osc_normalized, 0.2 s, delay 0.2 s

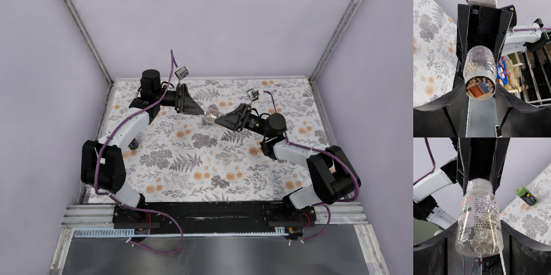R 268 -16 302, 31 92 25, 64 -1 -77, 50. L 292 44 321, -5 -100 -7, -53 -3 85, 39. Camera -196 25 966, 51 0 -86, -1 -100 -1

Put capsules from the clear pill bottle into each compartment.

[-0.001, -0.008, 0.005, 0.006, 0.004, 0.001, -0.76, 0.011, 0.012, -0.002, -0.002, -0.013, 0.018, 1.00]
